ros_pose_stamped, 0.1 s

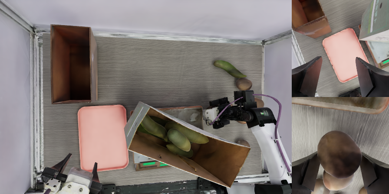R 378 -268 57, -4 31 -95, 99 17 1, 71. L 283 290 381, 71 -29 -64, -38 -93 0, 65. Camera 455 204 852, -1 -17 -99, 0 -99 17
right_pose: {position: {x: 0.3778, y: -0.2682, z: 0.0572}, orientation: {x: -0.635, y: -0.756, z: -0.105, w: 0.117}}
right_gripper: {position: 0.0706}
left_pose: {position: {x: 0.2834, y: 0.2900, z: 0.3806}, orientation: {x: 0.888, y: -0.173, z: 0.419, w: 0.083}}
left_gripper: {position: 0.0651}

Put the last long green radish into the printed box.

right_pose: {position: {x: 0.3686, y: -0.2698, z: 0.0508}, orientation: {x: -0.640, y: -0.755, z: -0.092, w: 0.105}}
right_gripper: {position: 0.0301}
left_pose: {position: {x: 0.2836, y: 0.2900, z: 0.3805}, orientation: {x: 0.888, y: -0.173, z: 0.418, w: 0.084}}
left_gripper: {position: 0.0650}
